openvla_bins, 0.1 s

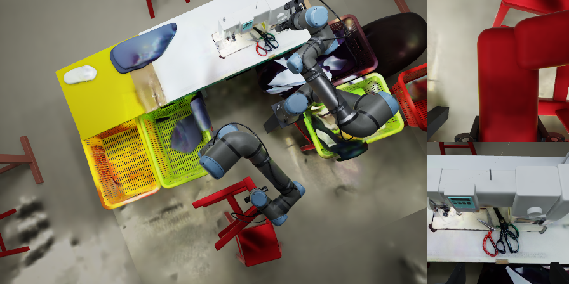R 354 -583 1290, -15 -35 92, 91 -42 -2, 87. L 241 298 1504, 11 15 98, -85 52 2, 52. Camera 2401, -5 -8 -100

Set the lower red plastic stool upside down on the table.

128 128 128 128 128 128 254 106 127 126 123 122 126 33
